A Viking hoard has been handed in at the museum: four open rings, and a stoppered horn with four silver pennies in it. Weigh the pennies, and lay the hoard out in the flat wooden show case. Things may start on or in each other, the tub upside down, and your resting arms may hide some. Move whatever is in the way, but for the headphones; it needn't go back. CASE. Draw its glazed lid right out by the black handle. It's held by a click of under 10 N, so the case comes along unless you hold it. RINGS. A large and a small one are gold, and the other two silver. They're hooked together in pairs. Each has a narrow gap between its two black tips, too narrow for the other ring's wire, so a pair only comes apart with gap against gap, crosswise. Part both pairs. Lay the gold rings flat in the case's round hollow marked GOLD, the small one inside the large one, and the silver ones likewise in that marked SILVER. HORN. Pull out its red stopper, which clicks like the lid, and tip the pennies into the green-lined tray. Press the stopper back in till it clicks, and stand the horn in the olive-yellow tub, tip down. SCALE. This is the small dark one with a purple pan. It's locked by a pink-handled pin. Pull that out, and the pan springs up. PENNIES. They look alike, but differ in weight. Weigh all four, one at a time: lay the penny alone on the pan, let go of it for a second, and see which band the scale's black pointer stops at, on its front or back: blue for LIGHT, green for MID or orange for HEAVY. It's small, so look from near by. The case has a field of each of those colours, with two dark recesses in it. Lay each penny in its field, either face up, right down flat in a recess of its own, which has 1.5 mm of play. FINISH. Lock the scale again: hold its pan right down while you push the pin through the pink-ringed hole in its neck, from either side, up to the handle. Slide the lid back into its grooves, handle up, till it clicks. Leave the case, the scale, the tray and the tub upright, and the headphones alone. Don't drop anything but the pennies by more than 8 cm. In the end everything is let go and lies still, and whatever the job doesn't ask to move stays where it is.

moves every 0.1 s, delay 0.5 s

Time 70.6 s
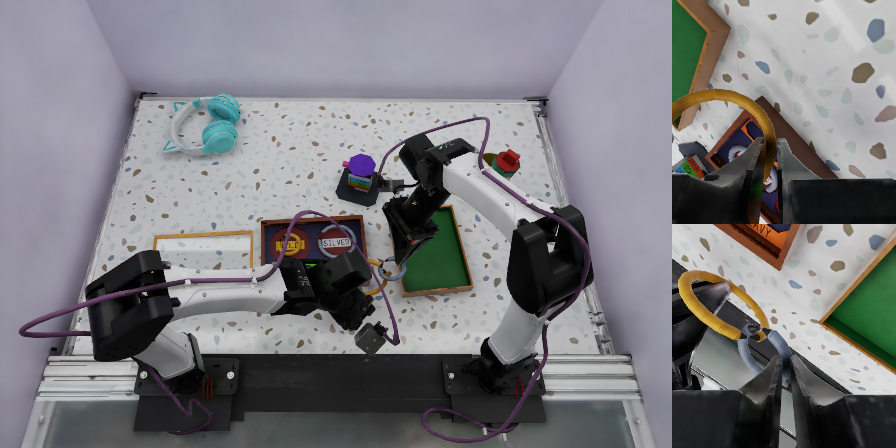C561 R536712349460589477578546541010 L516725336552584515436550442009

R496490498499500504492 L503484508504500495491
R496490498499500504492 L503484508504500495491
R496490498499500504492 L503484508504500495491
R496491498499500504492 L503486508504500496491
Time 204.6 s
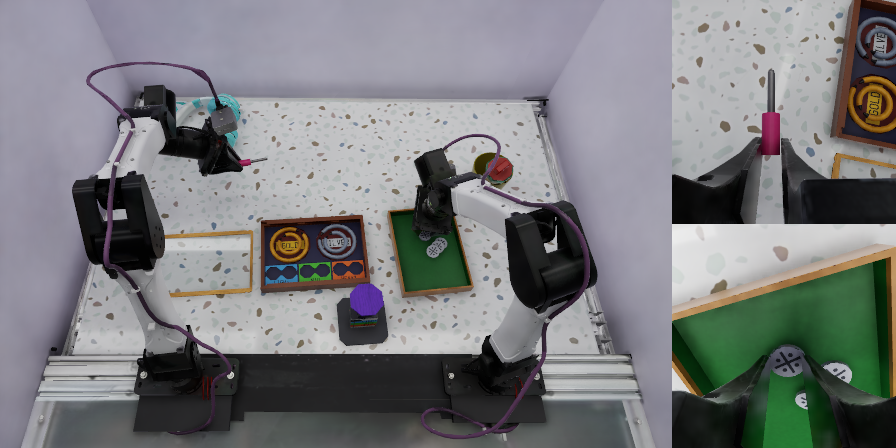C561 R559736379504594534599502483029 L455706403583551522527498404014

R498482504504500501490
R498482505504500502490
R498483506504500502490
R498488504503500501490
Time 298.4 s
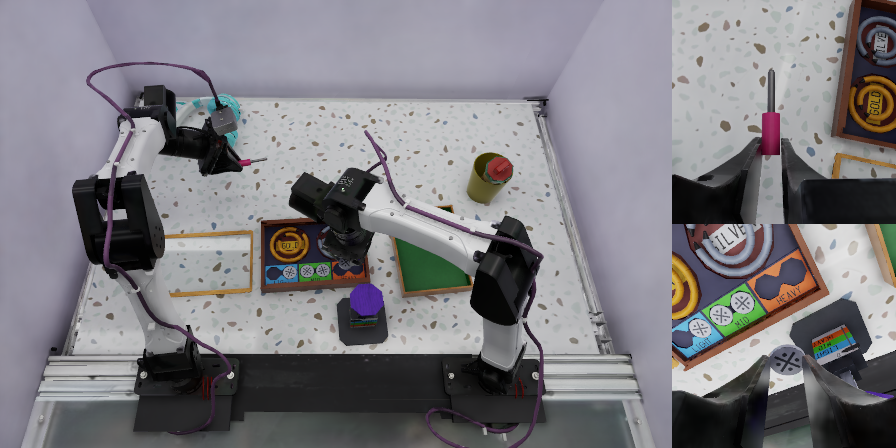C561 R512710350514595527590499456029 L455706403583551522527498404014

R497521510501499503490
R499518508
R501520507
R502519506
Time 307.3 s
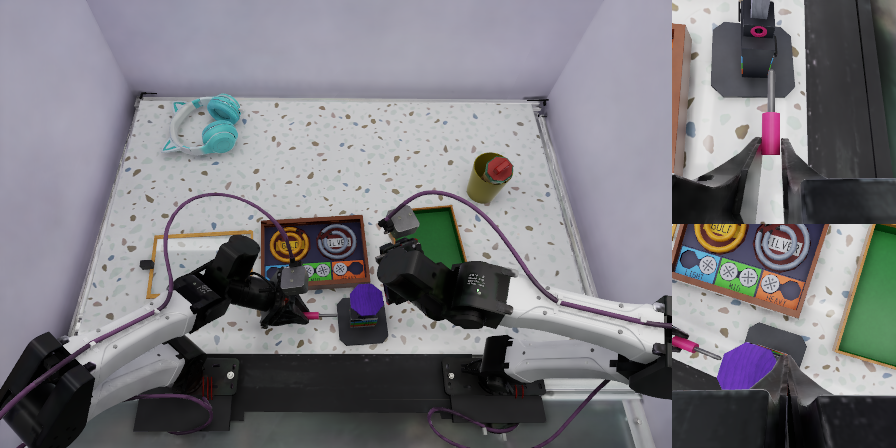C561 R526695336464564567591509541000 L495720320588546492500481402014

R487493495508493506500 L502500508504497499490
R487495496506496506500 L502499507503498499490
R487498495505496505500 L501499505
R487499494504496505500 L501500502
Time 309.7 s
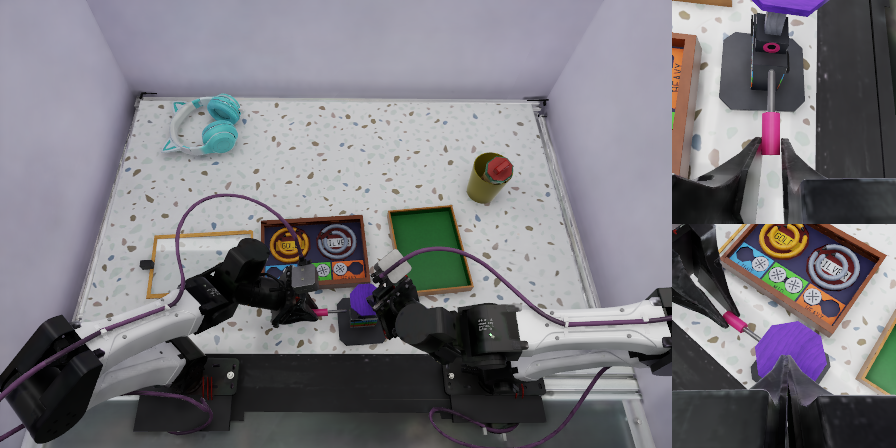C561 R519698325440544567576503565000 L498721323589546498506483402014

hold
L502498499
L505495499
L508495500
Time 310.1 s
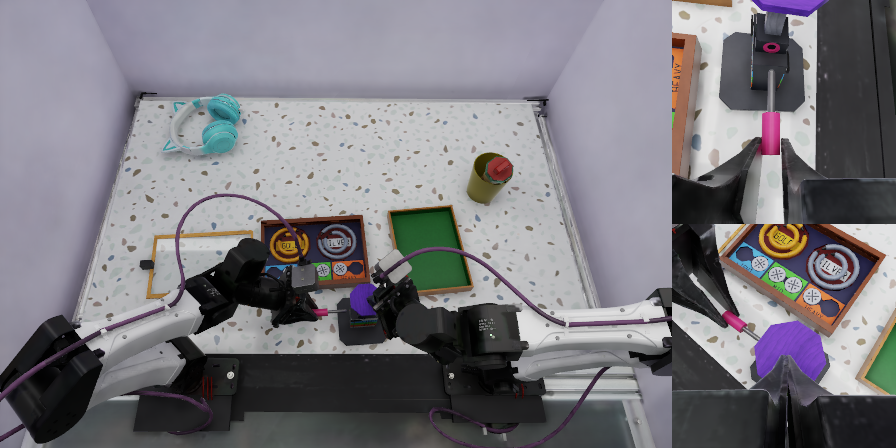C561 R519698325440544567576503565000 L498721323589546498506483402014

L510495501
R501509502 L510495504
R501517503 L511493508503497498490
R501523502 L511491511504497497490
R498521501 L511490512505497496490
R495511501500500503500 L509491512505497497490
R494509501500500504500 L508490512505497497490
R494508501500500504500 L507491511505497497490
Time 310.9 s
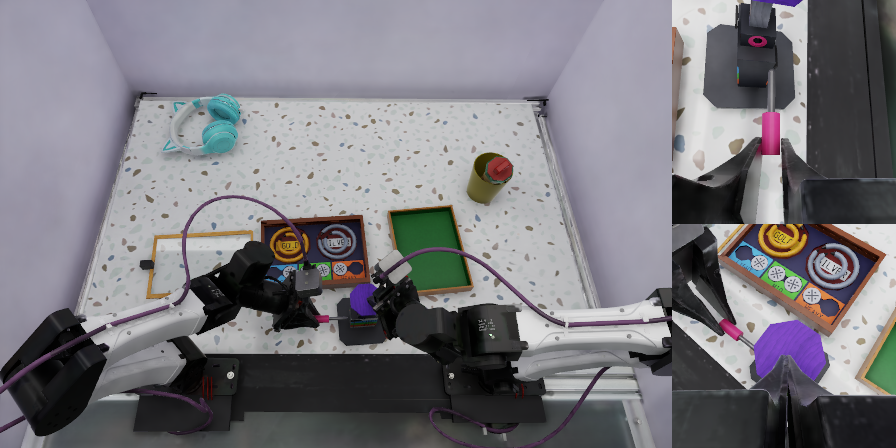C561 R520699325441545567576502565000 L499723320588548494504479402014

R495510501 L507491511505497497490
R496508501 L507491510504497498490
R495506501 L506492508504498498490
R496506501 L505493507503498498490
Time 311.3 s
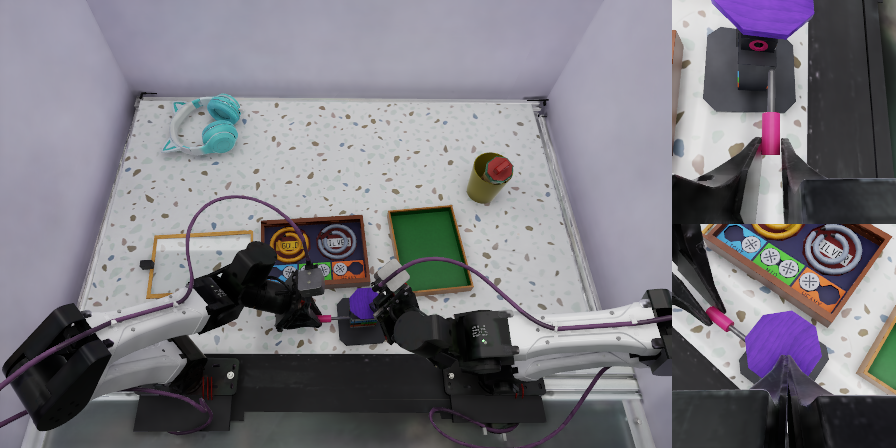C561 R521707325442546567576501565000 L500723320588547494505479402014

R496505501 L505492507503498498490
R497505501 L505492507503499498490
R497505501 L505492507503499498490
R497504501 L505492506503500497490
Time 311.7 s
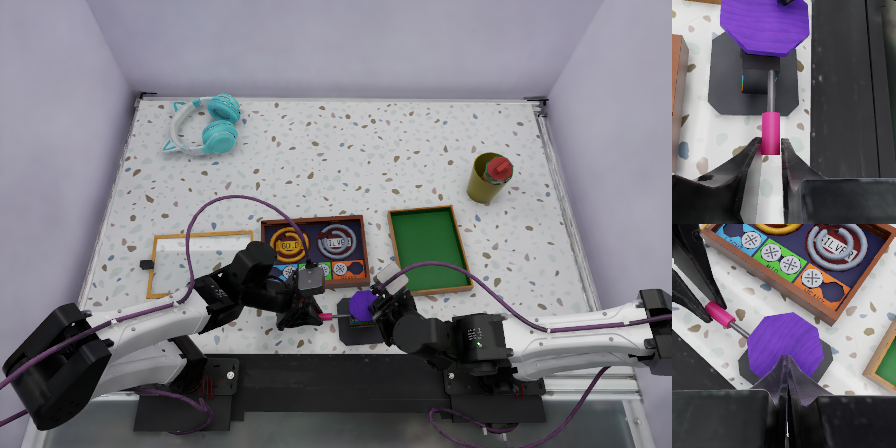C561 R520710325441545567576501565000 L500723321588547495505480402014

R497502501 L504492505503500497490
R497500501 L503493503502500498490
R498501501 L503494503502500498490
L502495502
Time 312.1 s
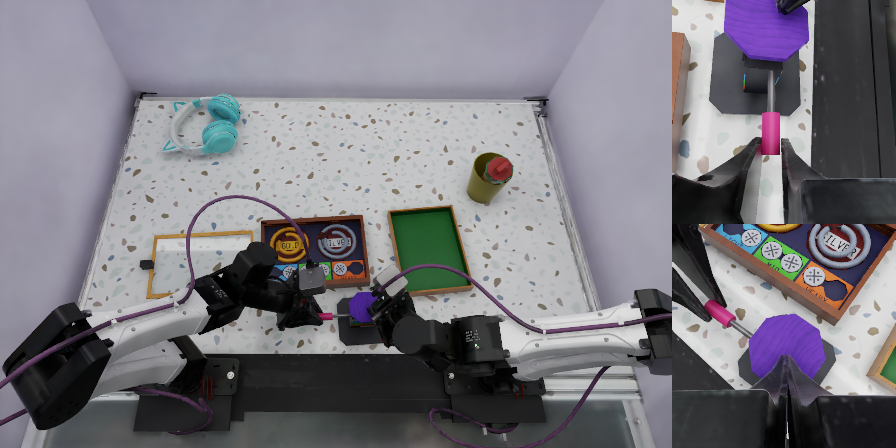C561 R520712325441545567576502565000 L500723322588548497507481402014

hold
L495507494497501502490
R500502500 L495507493497501502490
R501502500 L495507493497501502490
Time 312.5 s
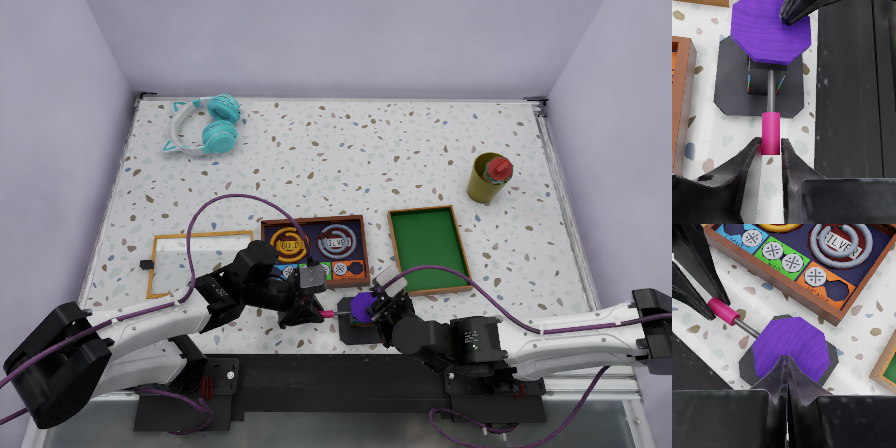C561 R520713325440544567576503565000 L501722323588547498508482402014

R501502500 L495507493497501502490
R501502500 L495507494497501502490
R501503500 L495507493497501502490
R501503499 L496508493497501502490
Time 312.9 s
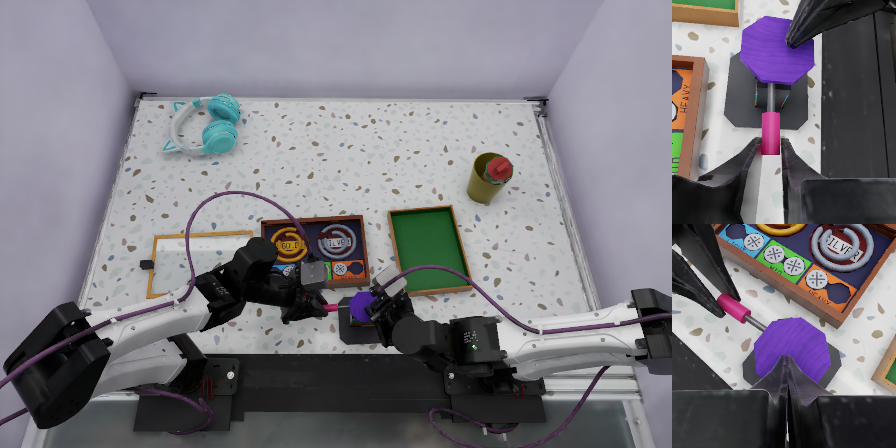C561 R519712326440543567576503565000 L503719325590544500507485401014

R501502499 L496507493497502502490
L497506495498501502490
L498505497
L498504498
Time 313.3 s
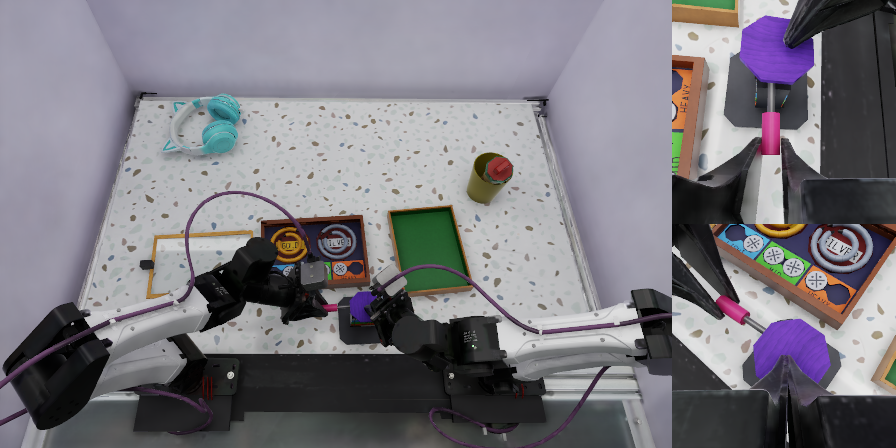C561 R519712326440543568576504565000 L503719325590544500507485401014

L498504499
L499503500
L499502500
hold
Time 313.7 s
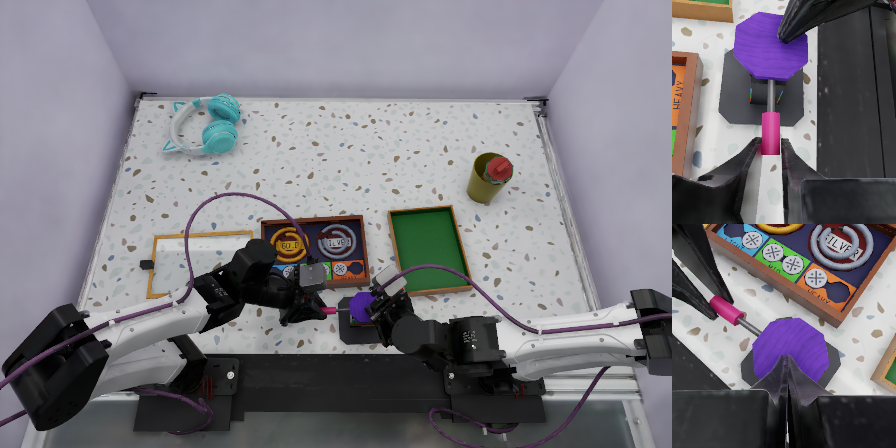C561 R519713326440544567576503565000 L502720323590544499507484402014

hold
L500500503501501501490
L499499506503502501490
L499498505502502501490
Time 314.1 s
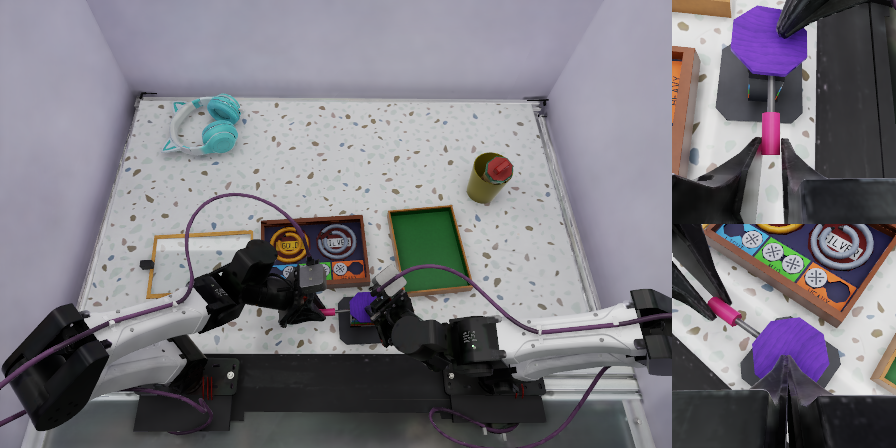C561 R519713326440544567576503565000 L502721323589545498507483402014

L501496505
L502493506
L504492507
L504491507502500498490
L504491507502500498490
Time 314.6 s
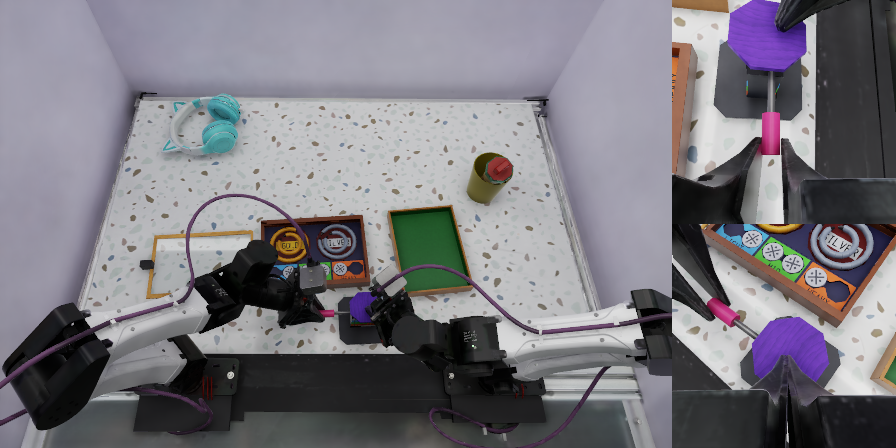C561 R519713326440544567576503565000 L501722323588547497506483402013

L506491506502500498490
L508492503
L508496501
L508497500
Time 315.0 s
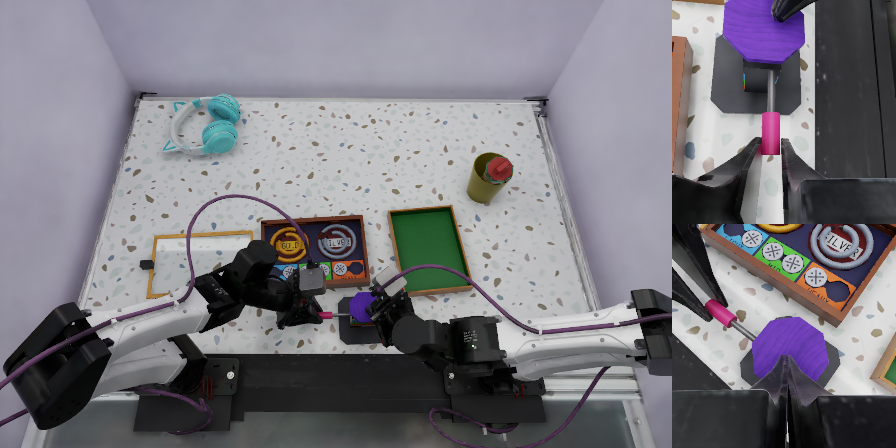C561 R519713326440544567576503565000 L500723322588548496505483402014

L507496502
L507495502
L506494503502499498490
L506495503502499498490
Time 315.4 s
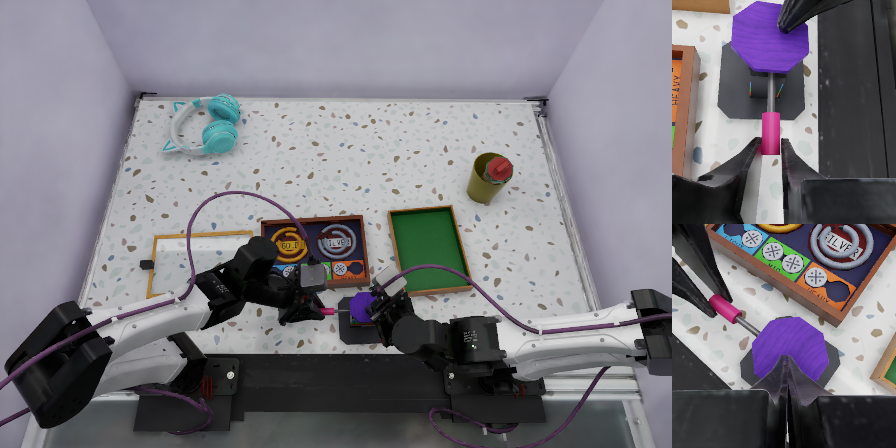C561 R519713326440544567576503565000 L501721324588547497505484401014

L505495503502499498490
L505495503
L503496504
L502497503
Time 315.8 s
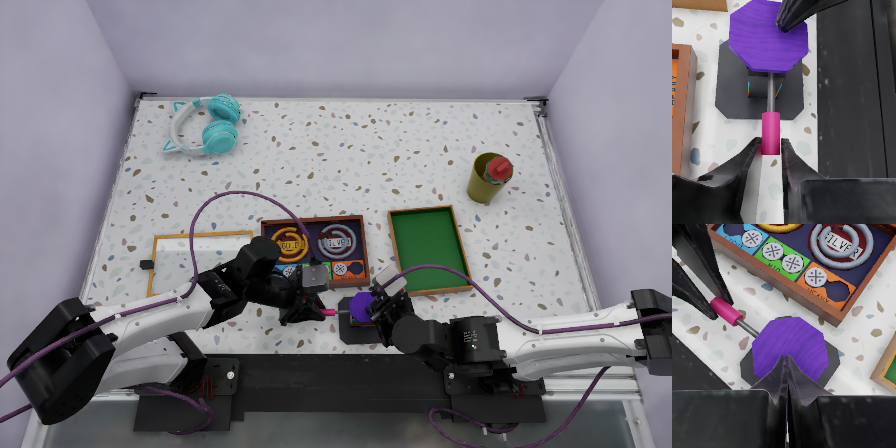C561 R520713326440544567576503565000 L502722323588548496504484401014

L501499502
hold
hold
hold
hold
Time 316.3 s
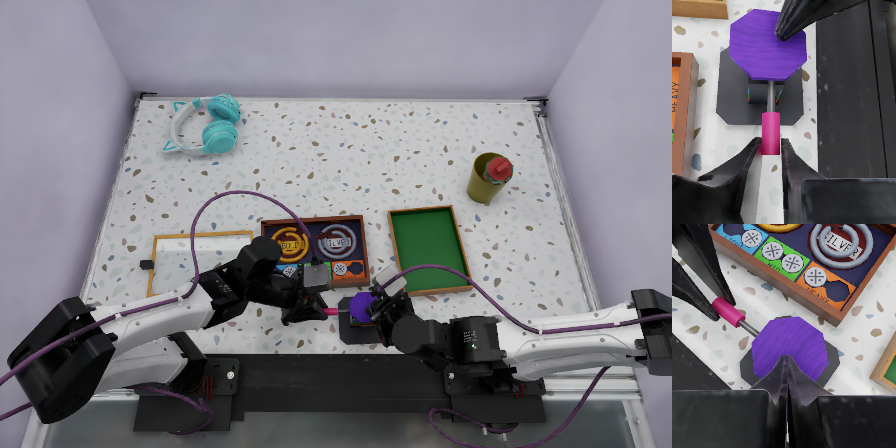C561 R520713326440544567576503565000 L503721323588547496504484401014

L500501500
L500502500500501501490
L500502499
hold
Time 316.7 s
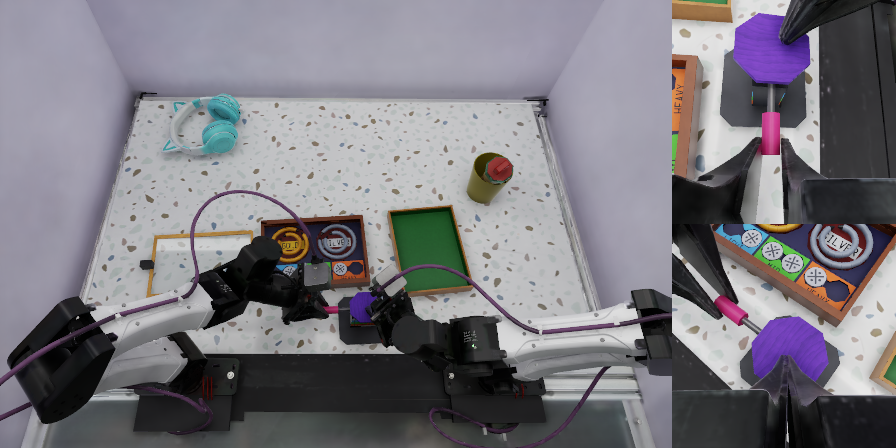C561 R520713326440544567576503565000 L503720324589546497505485401014

hold
hold
hold
hold
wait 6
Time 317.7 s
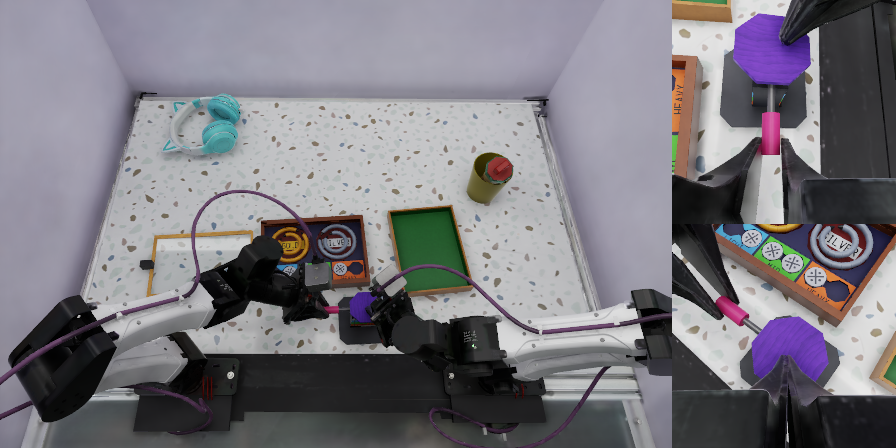C561 R520713326440544567576503565000 L503721324589546497504485401014

L501501500
L503501500
L504501500
L505500501
L505498502
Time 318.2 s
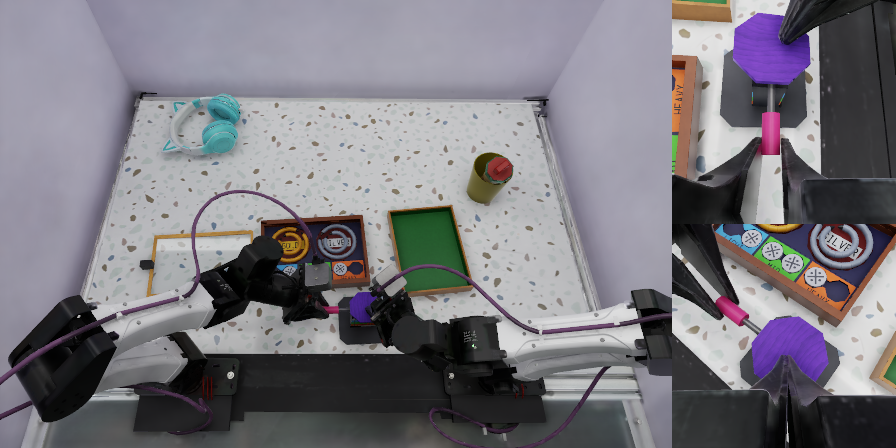C561 R520713326440544567576503565000 L503721324588547497504486401014

L506497503
L506496503
L506496503
L505497503
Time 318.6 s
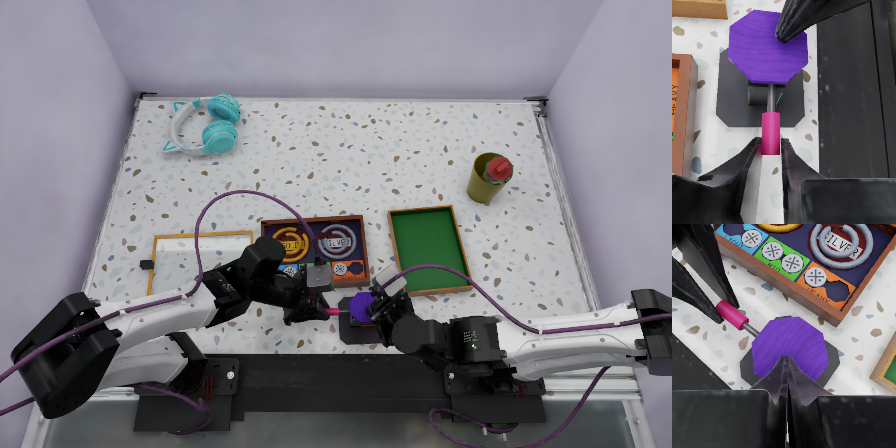C561 R520713326440544567576503565000 L504722323588548495503485401014

L505497503
L505497503
L505497503
L505497503
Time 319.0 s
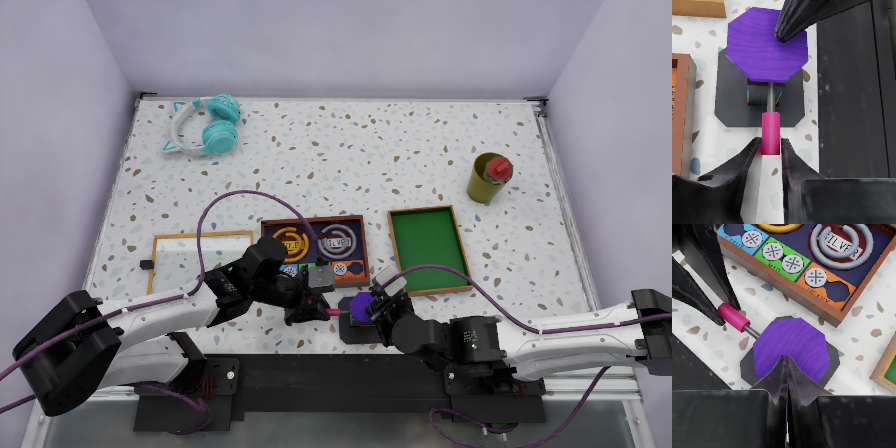C561 R519713326440544567576503565000 L504722323587548495503485401014

L505497503
L505497503
L505497503
L505497503
L505497503
L505497503
L501498503
L497499503500499499490
L494498503
L492498502
L492496502
L492494502500499498490
L494495501
L496496499
L497498498
L497499499
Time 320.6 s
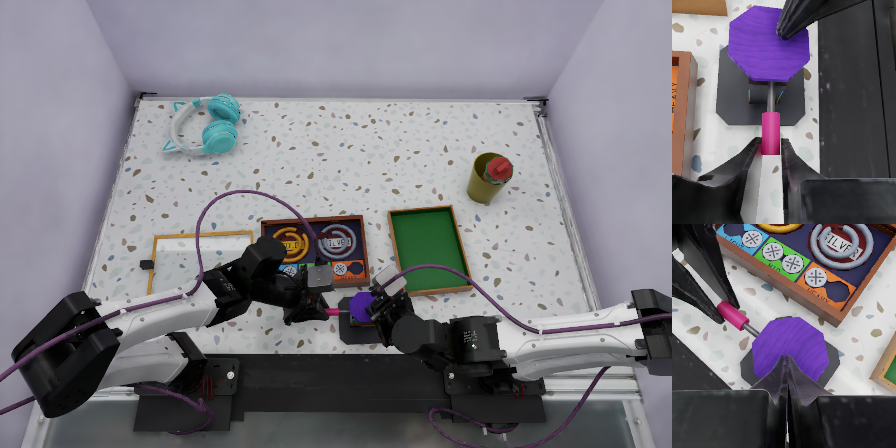C561 R519713326440544567576503565000 L503722324587549496504485401013

L497498499
L498498499
L500499498
L503500496499501499490
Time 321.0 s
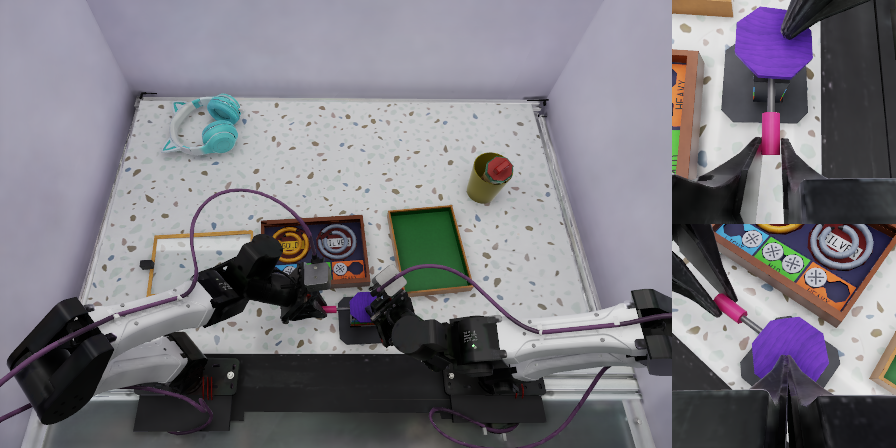C561 R519713326440544567576503565000 L502721324588548497505486401014

L504501497
L505501497
L505501499
L505501499
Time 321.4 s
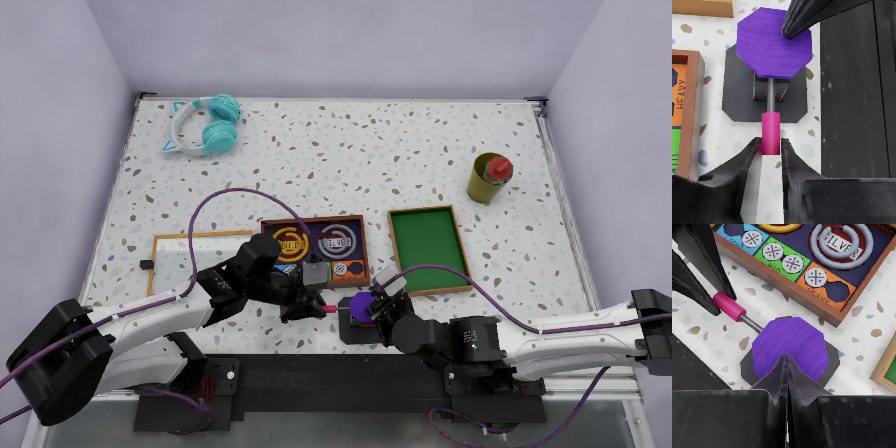C561 R519713326440544567576503565000 L502720325588548497504485401014

L505501499
L505499500
L504499500
L504499500
L504499501
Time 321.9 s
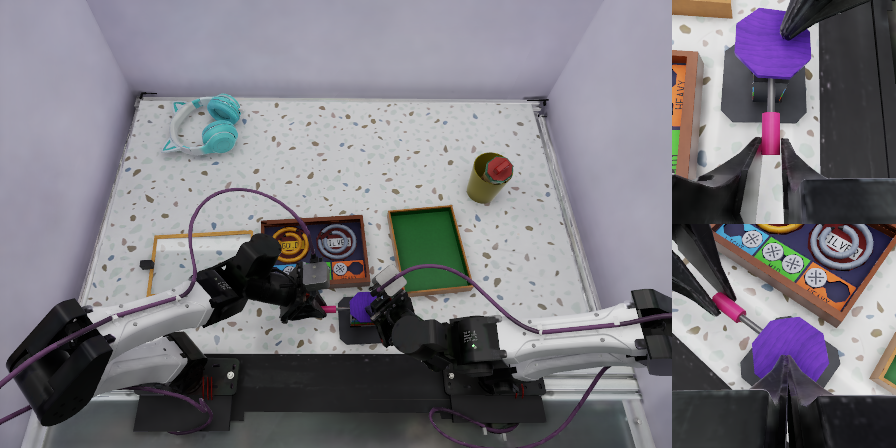C561 R519713326440544567576503565000 L502720324588548496504485401014

L503500501
L501500502
hold
hold
